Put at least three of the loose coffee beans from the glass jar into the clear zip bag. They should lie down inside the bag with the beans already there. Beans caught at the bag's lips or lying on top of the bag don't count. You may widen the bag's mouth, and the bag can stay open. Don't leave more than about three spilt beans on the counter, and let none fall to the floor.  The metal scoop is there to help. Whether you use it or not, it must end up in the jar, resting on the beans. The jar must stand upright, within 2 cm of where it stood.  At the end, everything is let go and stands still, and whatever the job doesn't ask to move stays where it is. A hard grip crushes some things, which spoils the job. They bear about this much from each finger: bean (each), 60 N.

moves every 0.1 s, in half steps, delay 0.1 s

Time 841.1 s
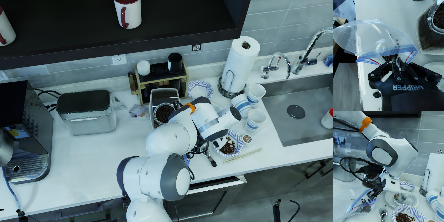C557 R520799395449586500501500600015e486681315

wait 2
R507488501
R516476501
R530446501
R538422499501502502500
R528410502502514504500
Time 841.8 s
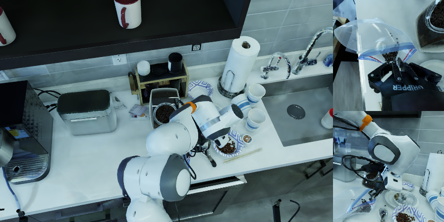C557 R524796395451587499501501600015e487680314

R513408504503526505500
R480422510504544507500
R454438510503558510500
R429460511505574511500
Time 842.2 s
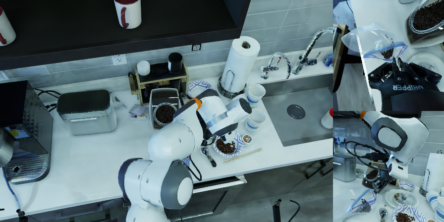C557 R528783397453588506515501599015e487676308

R414474512506584512500
R407484511507592514500e444466389
R408492509507594514500e412490401
R419498508506596512500
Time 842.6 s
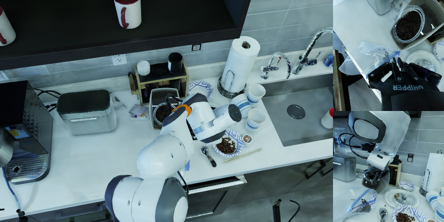C557 R516775402457586528553499585015e481670294

R433500505504596504500
R445498503503596501500
R454496503503596496500
R465498511502590495500
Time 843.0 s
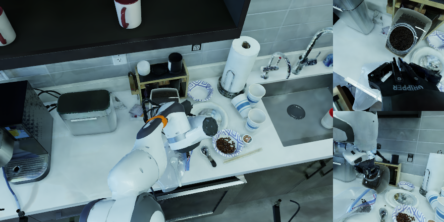C557 R502772406467582547585503553015e467672282

R477500516503584492500
R495512534503570492500
R508522552502558495500
R520522544503540496500
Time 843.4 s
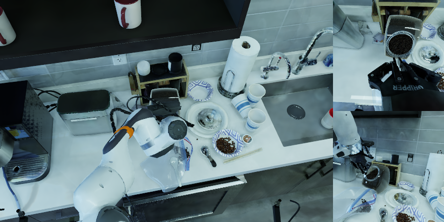C557 R493770410488583555598501519015e451681275

R530518532504526498500
R533514517503516501500
R530510510503512501500
R523510506503510501500
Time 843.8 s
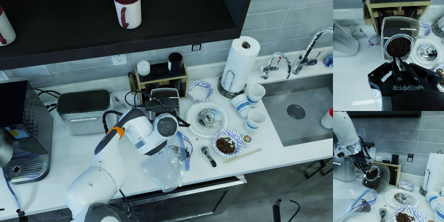C557 R494772414496583556600500508015e446686278

R521510505503508501500
R515510503503506501500
R510508502
R505504502
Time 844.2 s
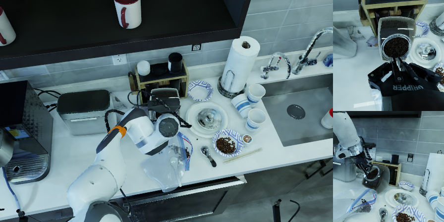C557 R496773415497582557600501505015e446686279

hold
hold
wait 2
R499506516502496499500
R500514531502494499500
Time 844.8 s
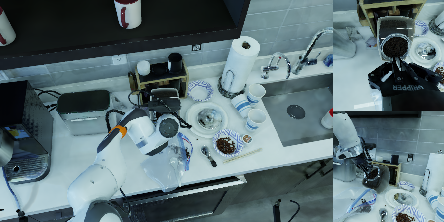C557 R496773415497582557600501504015e446687280

R501522542502492499500
R502526548502492499500
R503528546503494501500
R500532540
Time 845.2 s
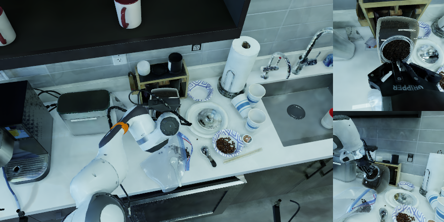C557 R496777420496581558600500507015e447688285

R499526530
R497522521
R498514514
R496510511
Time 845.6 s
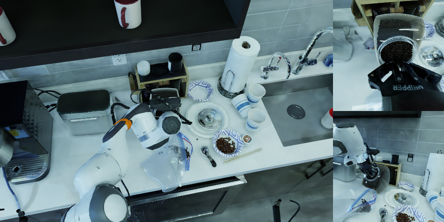C557 R496782424495581558600501508015e447690291

R498508510
R498506510
R500504513
R500500518
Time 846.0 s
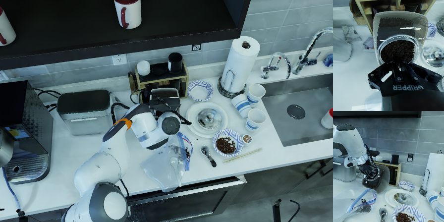C557 R496783425495581558600501508015e447691292

R499498521
R499498521
R498502514
R499504507
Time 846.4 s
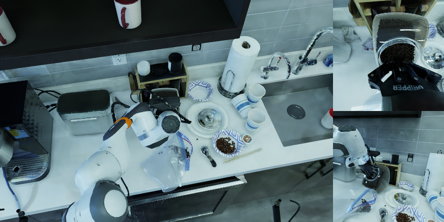C557 R496784427495581558600501508015e447691293

R499504503
R499504503
R498504501
R498504501
R498504501
R498504501
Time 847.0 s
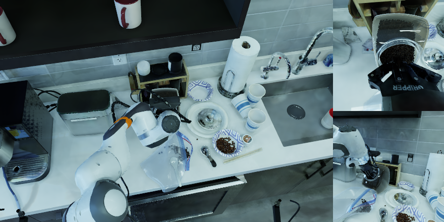C557 R496784427495581559600501508015e447692294

R498504501
R500504500
R500504500
R499504498
R499504498
R501504497
R501504497
R501504497
R501504497
R500504496
R500504496
R500504496499500498485
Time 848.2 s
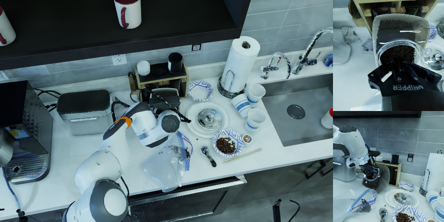C557 R496784428495581559600500508015e447692294

R500504496500500500485
R500504496499500498487
R504504494499500498494
R504504494499500498494
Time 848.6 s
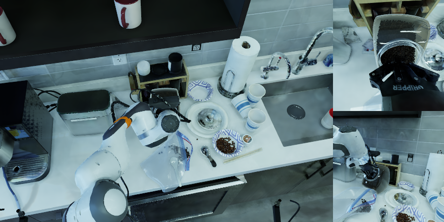C557 R495784428495581559600500509006e447692294

R504504494499500498494
R504504494
R504504494
R504504494
R504504494
R504504494
R504504494
R504504494
R504504494
R504504494
R504504494
R504504494
R504504494
R502498495
R501492497
R500484496
R500476496
R500460487
R501444479
R501428457498492501494
R499422436497482504494
R497436414494462505494
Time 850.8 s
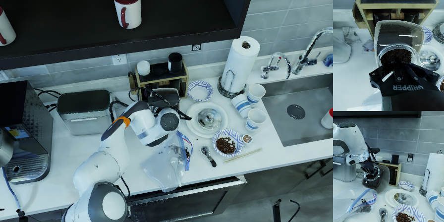C557 R496778427497580560599496511006e447691291

R496454403491444509494
R506480401489428510494
R517498402488418511494
R535514410488410511494
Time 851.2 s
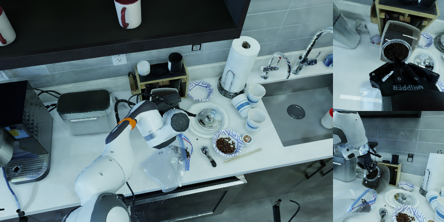C557 R498771418485582555593493536006e452683285

R548520417488408511494
R562526428489406510494
R572522439492406511494
R572518448495406512494
